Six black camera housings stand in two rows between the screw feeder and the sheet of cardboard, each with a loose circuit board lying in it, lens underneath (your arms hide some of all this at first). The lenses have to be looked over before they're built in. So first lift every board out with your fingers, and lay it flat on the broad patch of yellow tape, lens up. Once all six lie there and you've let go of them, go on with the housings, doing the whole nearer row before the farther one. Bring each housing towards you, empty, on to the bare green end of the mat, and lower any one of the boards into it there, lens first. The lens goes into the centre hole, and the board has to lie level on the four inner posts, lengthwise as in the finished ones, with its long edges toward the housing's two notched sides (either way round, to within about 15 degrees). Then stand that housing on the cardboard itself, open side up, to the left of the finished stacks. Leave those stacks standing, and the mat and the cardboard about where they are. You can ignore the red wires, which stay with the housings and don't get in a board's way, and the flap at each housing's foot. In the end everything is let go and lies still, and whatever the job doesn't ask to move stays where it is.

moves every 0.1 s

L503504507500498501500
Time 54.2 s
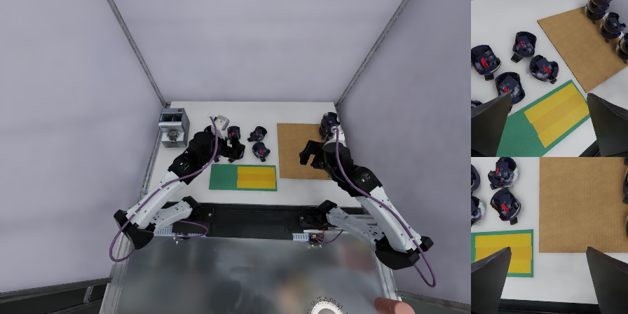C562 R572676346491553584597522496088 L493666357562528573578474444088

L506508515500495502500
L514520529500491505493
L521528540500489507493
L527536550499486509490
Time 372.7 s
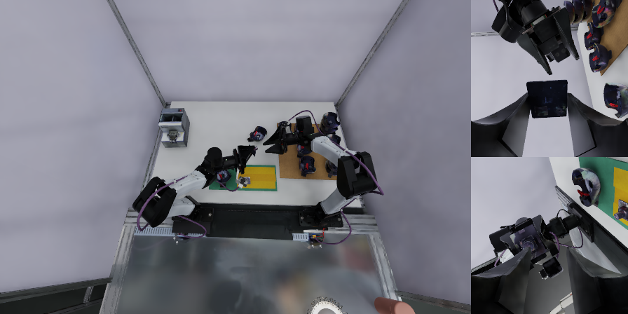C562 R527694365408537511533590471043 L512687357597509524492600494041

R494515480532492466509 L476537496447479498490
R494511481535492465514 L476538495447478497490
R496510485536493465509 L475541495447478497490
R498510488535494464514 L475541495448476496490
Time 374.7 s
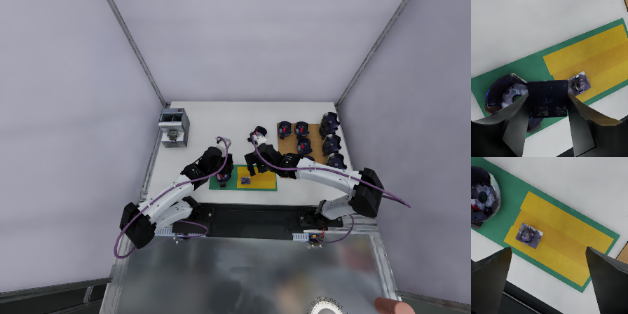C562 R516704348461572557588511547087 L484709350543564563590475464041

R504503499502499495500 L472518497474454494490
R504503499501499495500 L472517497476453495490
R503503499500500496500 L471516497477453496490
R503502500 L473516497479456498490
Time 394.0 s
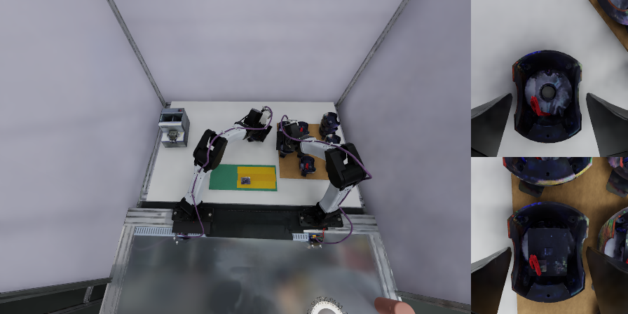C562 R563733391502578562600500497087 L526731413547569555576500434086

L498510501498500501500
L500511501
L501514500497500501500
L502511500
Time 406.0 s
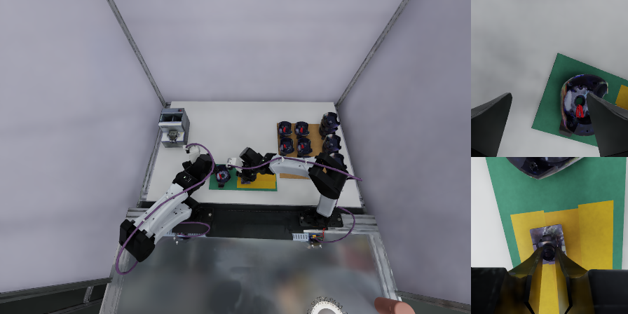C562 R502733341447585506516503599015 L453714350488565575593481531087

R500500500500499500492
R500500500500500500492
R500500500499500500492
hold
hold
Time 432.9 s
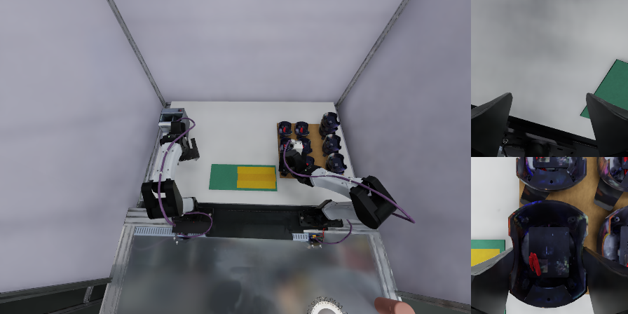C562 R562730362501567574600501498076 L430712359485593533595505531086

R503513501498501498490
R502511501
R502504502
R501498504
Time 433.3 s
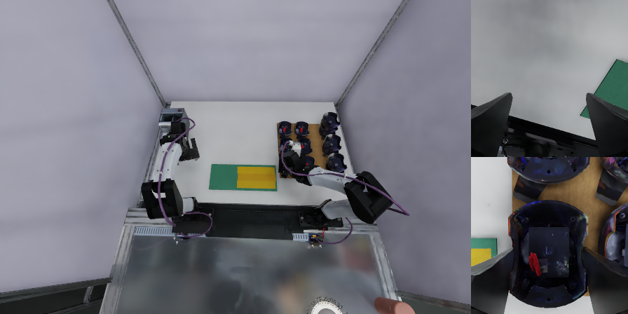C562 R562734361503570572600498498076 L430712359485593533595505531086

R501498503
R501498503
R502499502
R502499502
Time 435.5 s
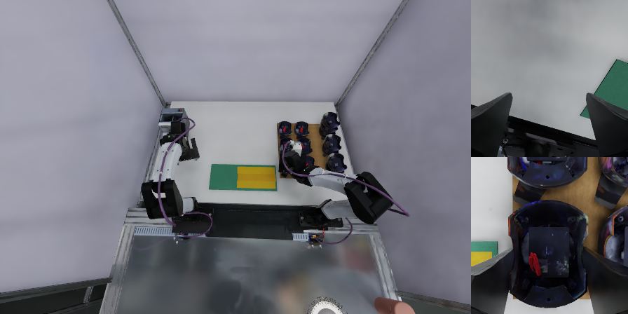C562 R563733362502568573600500497081 L430712359485593533595505531086

R500500500499500500512
hold
hold
hold
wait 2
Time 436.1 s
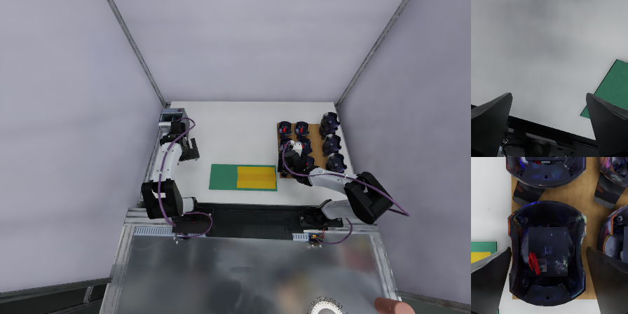C562 R563734362503568573600500497087 L430712359485593533595505531086

hold
R499492500502500502500
R498485500505500504500
R499473499509500506500
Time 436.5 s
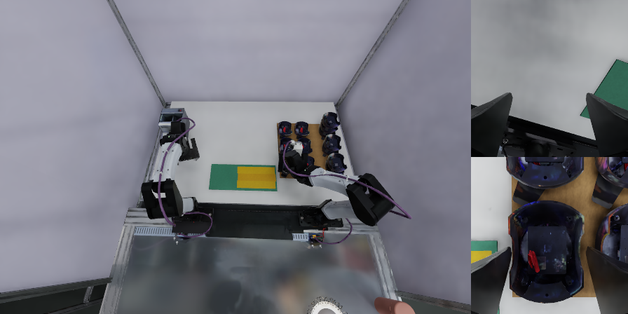C562 R563731362502567575600501497087 L430712359485593533595505531086

R500466497511500508500
R503462494507500505500
R505464491
R504468492
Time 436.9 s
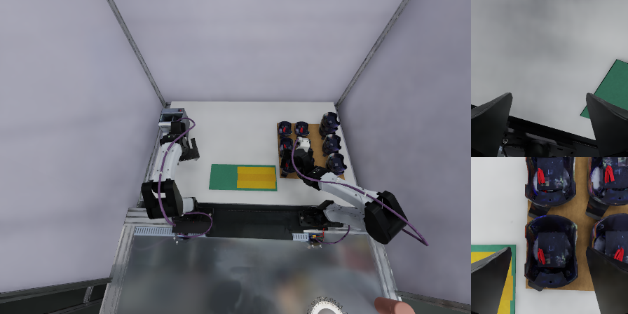C562 R563717362497558581600509497087 L430712359485593533595505531086

R501466496497500499500
R500474498
R501482497498500499500
R501492496
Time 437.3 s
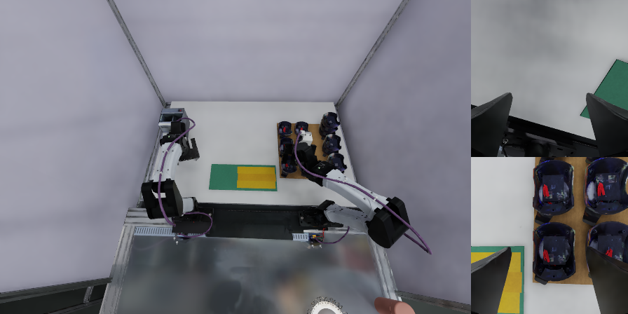C562 R562707362497558581600509497087 L430712359485593533595505531086

R501495497
R500497499
R499497500
R499497501
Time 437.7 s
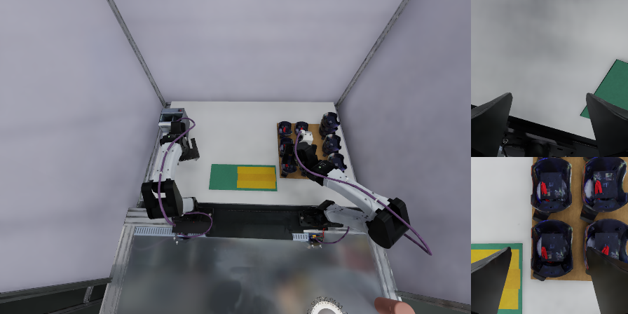C562 R563707362498559580600508497087 L430712359485593533595505531086

R498498501
R498497501
R498497502
R498498501
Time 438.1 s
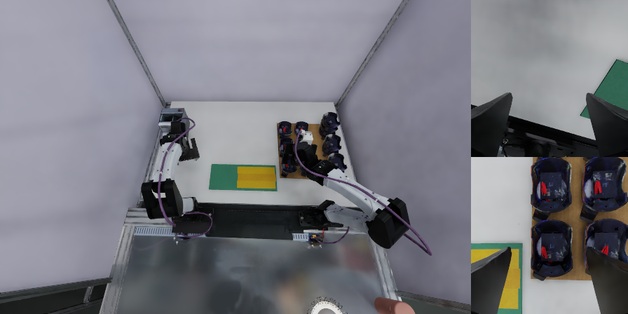C562 R563706362498559580600508497087 L430712359485593533595505531086

R498499501
hold
hold
hold
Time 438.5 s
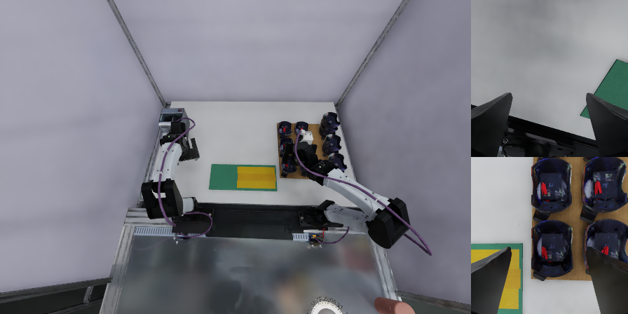C562 R563706362497559580600508497087 L430712359485593533595505531086

hold
hold
hold
hold
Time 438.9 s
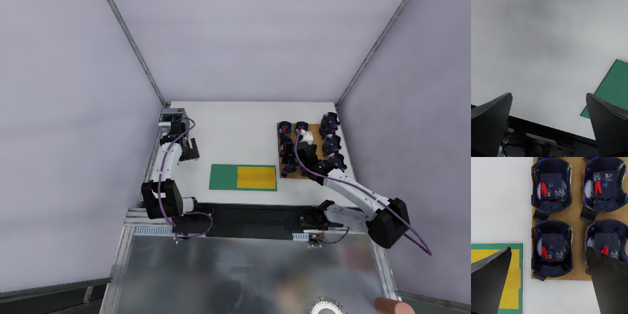C562 R563706362497559580600508497087 L430712359485593533595505531086

hold
hold
hold
hold
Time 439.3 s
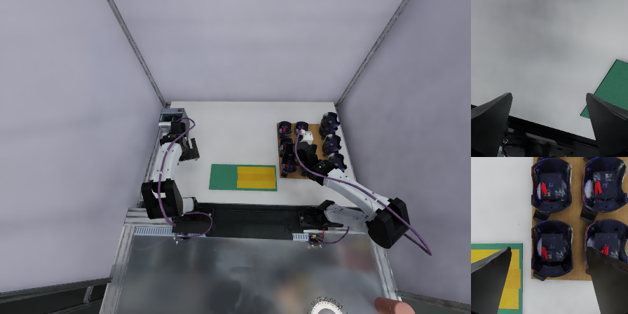C562 R563706362497559580600508497087 L430712359485593533595505531086

done
